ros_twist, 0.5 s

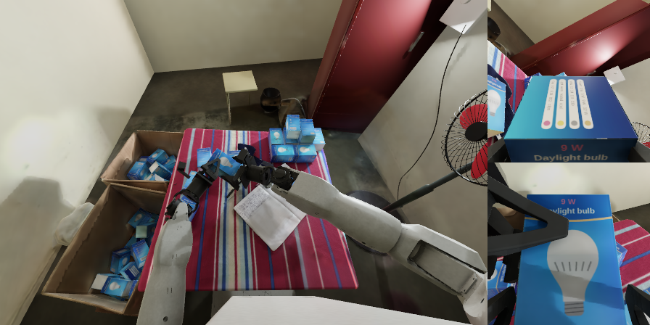R 530 117 224, 41 86 -32, 90 -43 0, 88. L 541 171 230, 87 -48 -2, -20 -40 90, 67. Base. Head 0 57. Camera 160 62 830, 55 0 -84, 0 -100 0

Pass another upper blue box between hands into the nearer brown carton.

right_twist: {linear: {x: -0.015, y: -0.027, z: 0.014}, angular: {x: 0.00, y: -0.01, z: 0.01}}
right_gripper: {position: 0.089}
left_twist: {linear: {x: 0.019, y: 0.038, z: -0.004}, angular: {x: -0.02, y: 0.01, z: 0.00}}
left_gripper: {position: 0.064}
cmd_vel: {linear: {x: 0.000, y: 0.000}, angular: {z: 0.000}}
head: {pan: 0.00, tilt: 0.00}
